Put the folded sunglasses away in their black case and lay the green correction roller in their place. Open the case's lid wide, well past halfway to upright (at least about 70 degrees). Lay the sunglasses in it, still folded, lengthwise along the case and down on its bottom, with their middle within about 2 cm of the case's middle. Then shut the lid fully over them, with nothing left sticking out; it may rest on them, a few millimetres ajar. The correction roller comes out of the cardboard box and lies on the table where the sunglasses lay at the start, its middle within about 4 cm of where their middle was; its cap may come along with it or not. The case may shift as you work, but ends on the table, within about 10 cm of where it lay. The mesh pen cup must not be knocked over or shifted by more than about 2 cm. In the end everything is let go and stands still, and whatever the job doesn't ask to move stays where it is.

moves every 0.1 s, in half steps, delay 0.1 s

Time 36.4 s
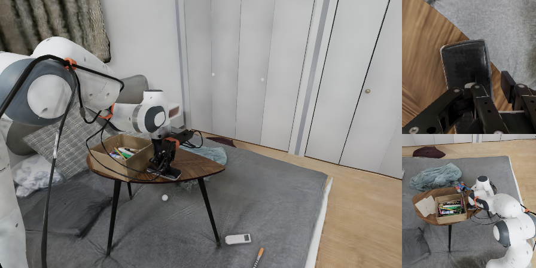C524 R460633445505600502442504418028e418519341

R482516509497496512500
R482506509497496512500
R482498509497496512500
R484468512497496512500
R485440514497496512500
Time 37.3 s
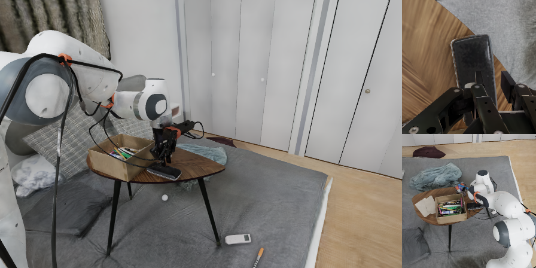C524 R462619448504600501442503419028e417519341

R484468505499496511500
R483490501499496511500
R483496501499496511500
R484494502499496511500
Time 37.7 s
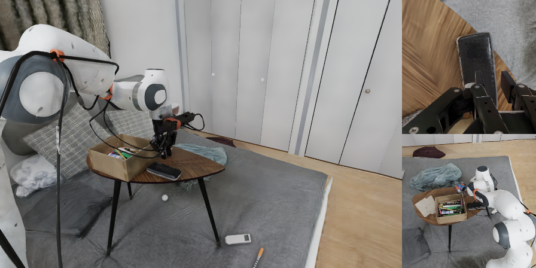C524 R461615448503600500442502418028e416518340

R488494504499496508500
R494494505501498507500
R498498504
hold
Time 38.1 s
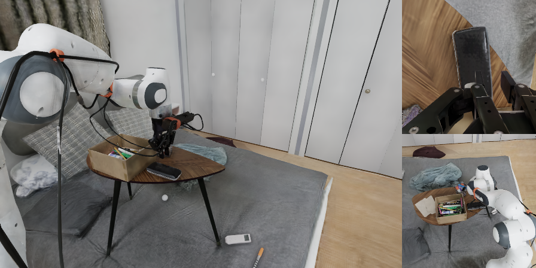C524 R459614448500600500443500418028e416518340

R501504502
hold
hold
hold
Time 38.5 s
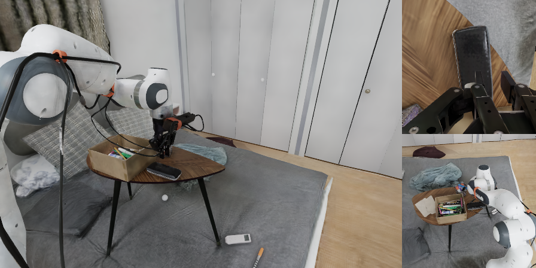C524 R459615449499600500443499418028e417519341

hold
hold
R485482507500502497537
R470468513500506497537
R444464526500512497535
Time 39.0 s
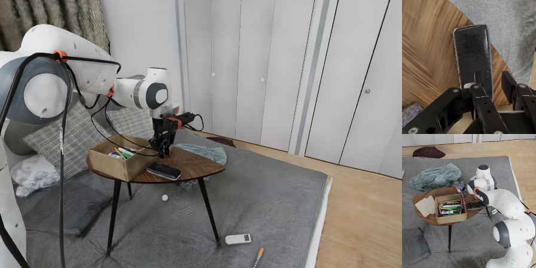C524 R458614450499600500444500417039e417519341

R426468532499516498525
R413474535499520498516
R436484525499516498506
R437490526499518498500
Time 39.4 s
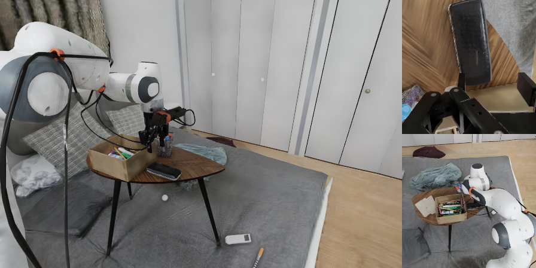C524 R447609455499600501439500421065e415519342

R436494529499520498500
R424496536499522498500
R436498532499518498500
R434500536498518497500
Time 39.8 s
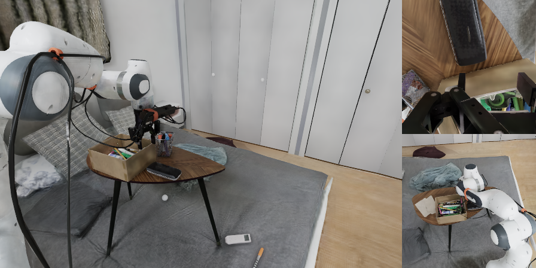C524 R436608460498600501433500426065e414519343

R435502537498518497500
R437502539498518497500
R446502534498516494500
R456506531498514494500
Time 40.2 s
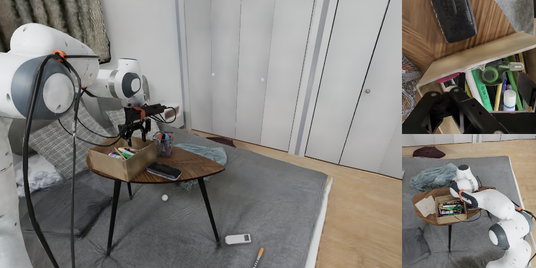C524 R425608464496600501428498431065e413520346

R467510526497514492500
R474512522497512492500
R480512520497510492500
R485510517498510491500
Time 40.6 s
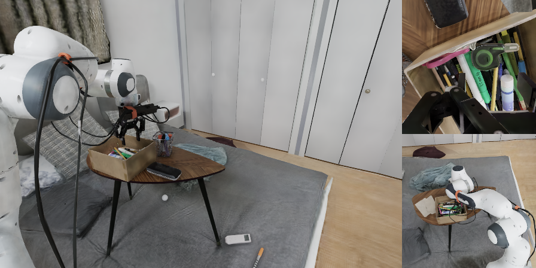C524 R419608468496600501424498435065e413521349

R489510516498508491500
R490508513498508491500
R490508513499506493500
R490508513499506493500
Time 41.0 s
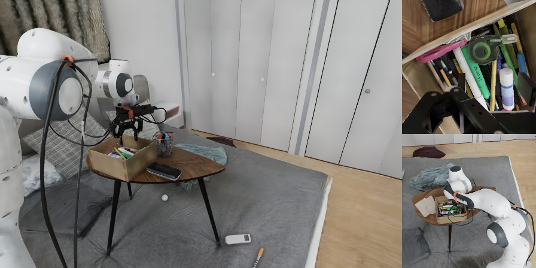C524 R416609469496600501423497437065e414522350

R496508511499506493500
R500508510498506491500
R503506508498504491500
R505506506498504491500
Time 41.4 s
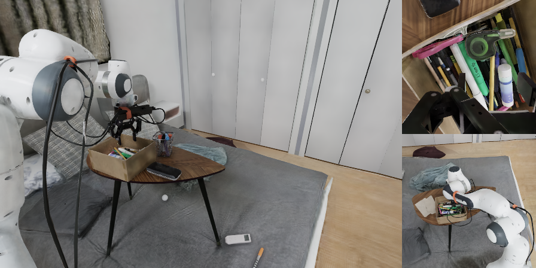C524 R415610470496600501422497438065e414522351

R506504505498502491500
R508504504498502491500
R505504504499502493500
R504504502
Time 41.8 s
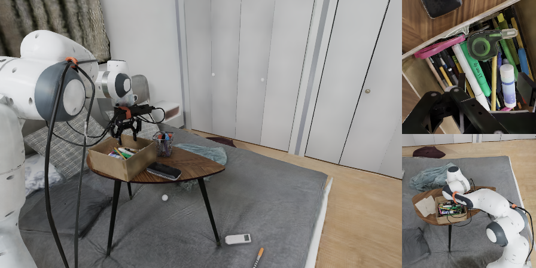C524 R415610470499600500421499438065e414522352

R503502500
R504500499
hold
hold
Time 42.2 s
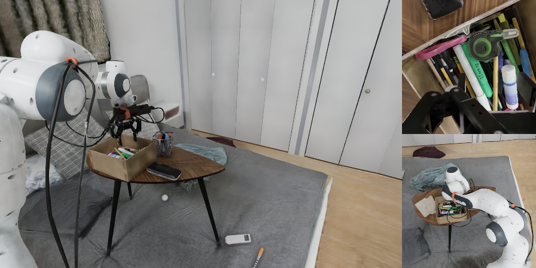C524 R416610471500600500421500439065e414522352

hold
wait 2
R507520492
R515540483
R517564482
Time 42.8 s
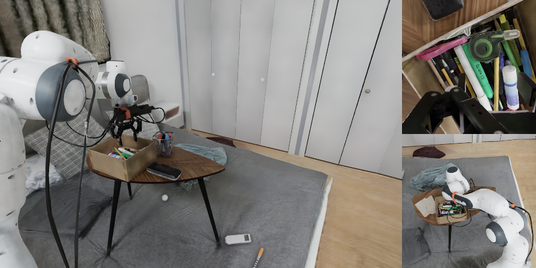C524 R416611470500600499421499439065e414523352

R515574486
R511574489
R507564492
R506548495
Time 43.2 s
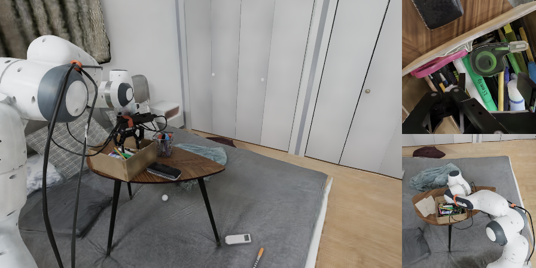C524 R418621468500600498421499439065e415523353

R505538496
R504532499
R503530500
R503528500
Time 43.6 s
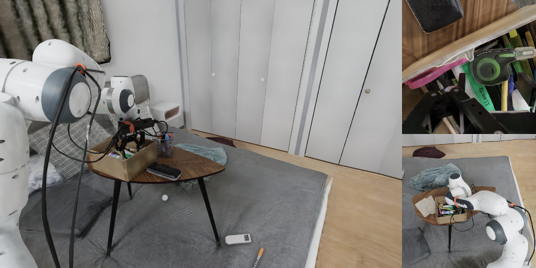C524 R418625468500600498421499439065e416524354

R502528499
R502528499
R502526499
R503522500
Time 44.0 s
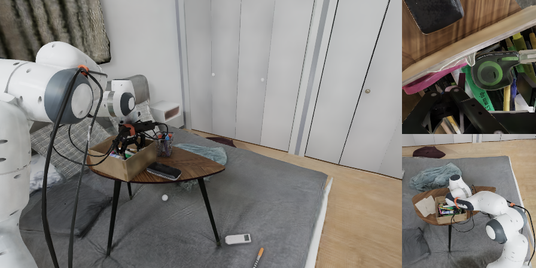C524 R418628468500600499421499438065e416524355

R501516502
R501512502504502499460
R500508500504502499460
R500508500504502499460
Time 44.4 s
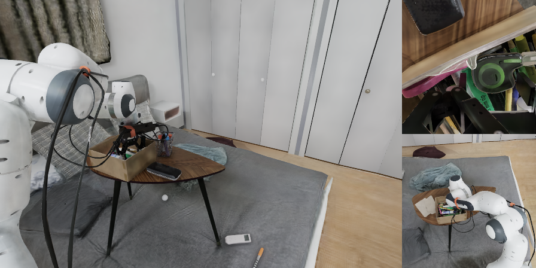C524 R419629468500600499421499439052e417524355

R500508497503500500460
R499510496503500500460
R501510494503500500460
R501510494503500500460
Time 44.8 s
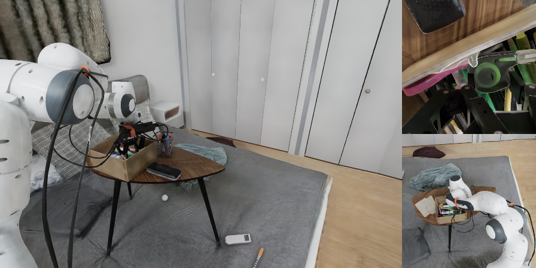C524 R419629468500600500421500439046e417524355

R501510494
R501510494
R501510494
R501510494
R501510494
R501510494
R501510494
R501510494
R501510494
R501510494
R501510494
R501510494
R499494496
R498478497
R498438497
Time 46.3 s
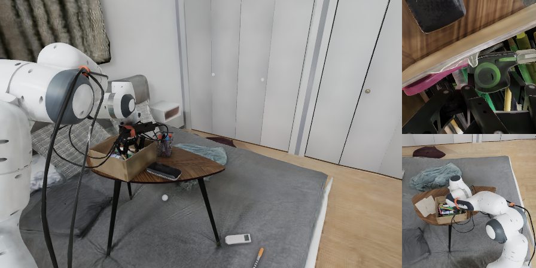C524 R419629468500600500421500439046e416524354

R498398497
R498358494
R497334490
R524338489
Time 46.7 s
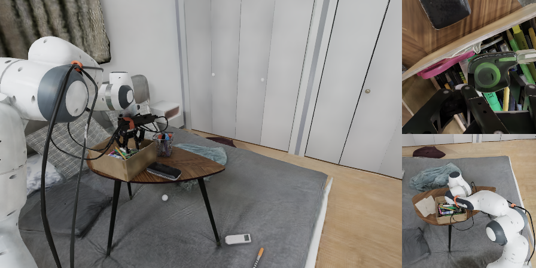C524 R420614470503600501420503440046e414522352

R554354491498498507490
R575406495496496508490
R586450499496496511490
R586482504496496511490
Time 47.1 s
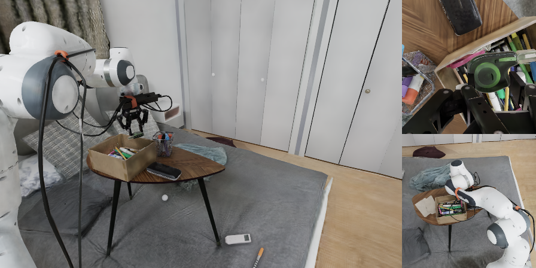C524 R431597469505600502420505441045e414521349

R561498506497494512490
R561502511497494510490
R566502510497494510490
R579498510498494507490
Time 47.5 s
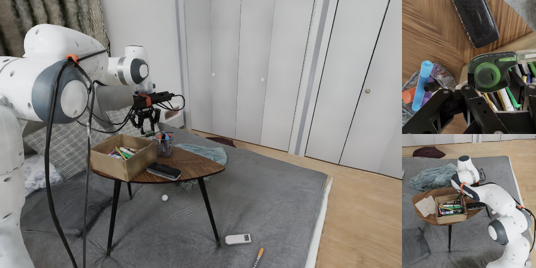C524 R442598470503600501420503441045e418523351

R567496509498494507490
R573496509496494505490
R576498510496494505490
R587498511496494505490
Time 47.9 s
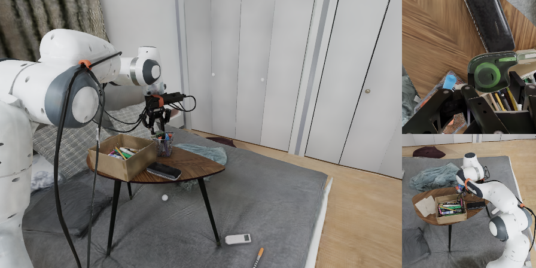C524 R453598470502600501419502441045e423525353

R570498509498494507490
R573504509499494506490
R576508510499494506490
R586510509498494504490
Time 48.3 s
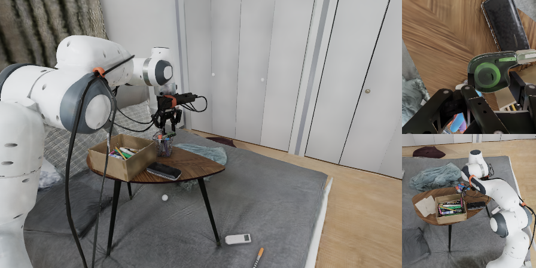C524 R465599471502600501419502441045e427529356

R567506509498494504490
R566520507498494507490
R565534505498494507490
R572546502498494504490
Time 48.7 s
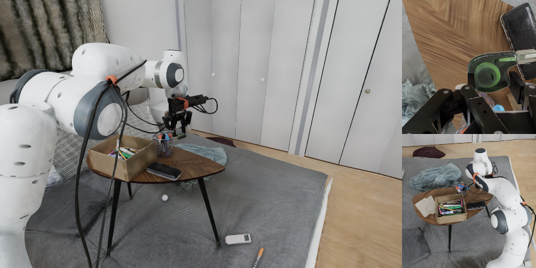C524 R476603472502600501420502441045e432533359

R557538501498494504490
R551548504501494504490
R548556506502494503490
R551568504502494503490
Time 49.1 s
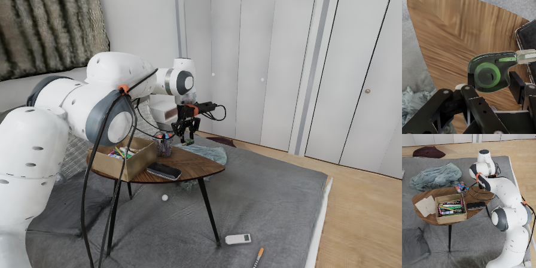C524 R484611471501600499420500441045e436537361

R542556503502494503490
R540562502502494503490
R538566501502494503490
R540576499504496502490
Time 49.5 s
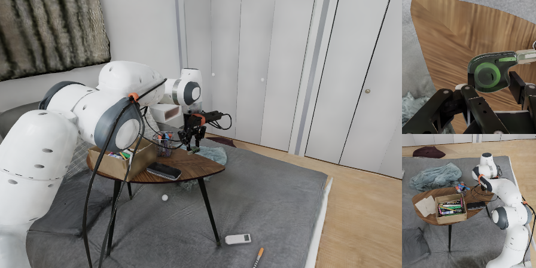C524 R490621471501600499420500440045e440541363

R532562498e515518509
R526568498502494503490e513518510
R520572497501494502490
R510562503502494503490
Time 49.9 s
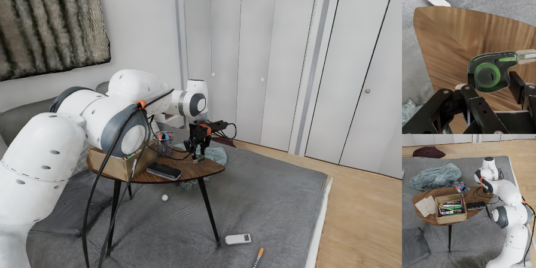C524 R495632470501600499420500440045e442544364

R502558503502496503490
R500554503502496503490
R498538504
R498524504
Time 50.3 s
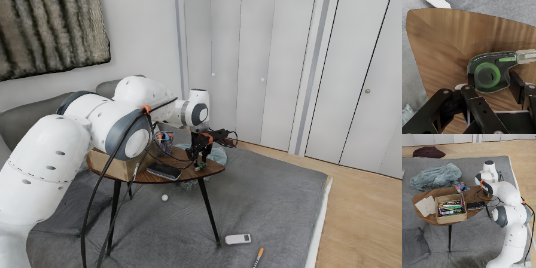C524 R496640470500600499420500440045e444546366

R498510504
R498506501
R498506501501496502523
R498506501501496502523
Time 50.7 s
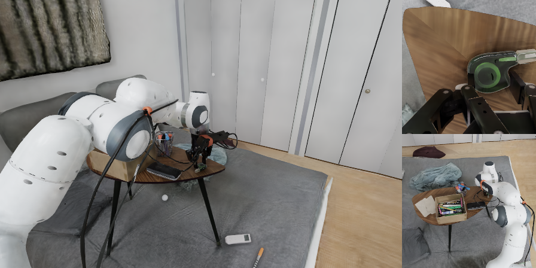C524 R496641470500600499420500440046e444547366

R498486501501496502523
R497464502501498502517
R497426502502498503507
R496392501
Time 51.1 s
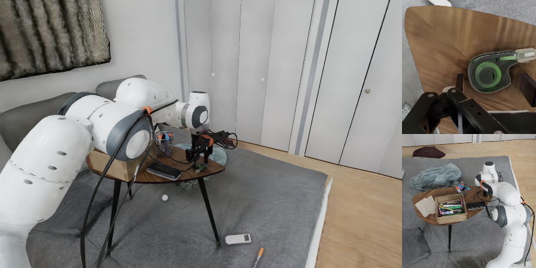C524 R497640471501600500421501439069e443546366

R492376496
R487372493
R484408492499500506500
R484444492498500507500
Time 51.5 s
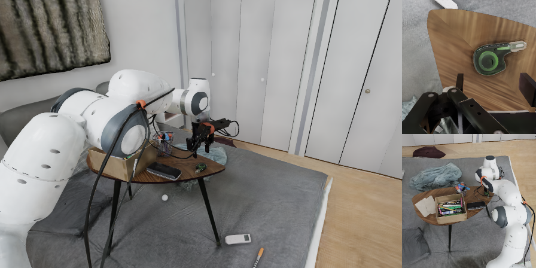C524 R498624471503600501421503439069e441543365

R484474492498500507500
R485488494497500510500
R486490495499500508500
R486490495499500508500
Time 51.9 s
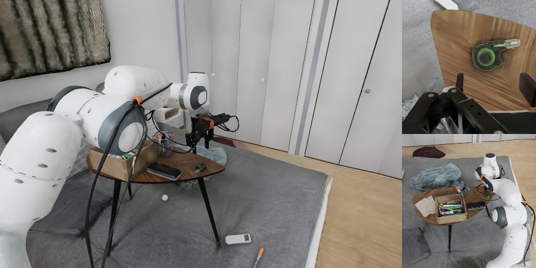C524 R497622471502600501421502439069e441542364

R490490497499500506500
R494492499
R497494500
hold
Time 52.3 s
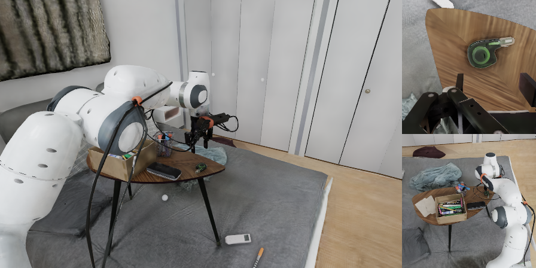C524 R496620470500600500421500439069e441542364

hold
hold
hold
hold
hold
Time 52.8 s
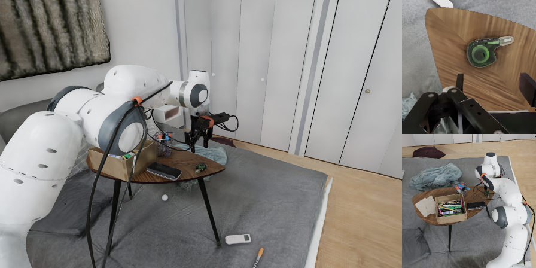C524 R496620470500600500421500439069e441542364

hold
hold
hold
hold
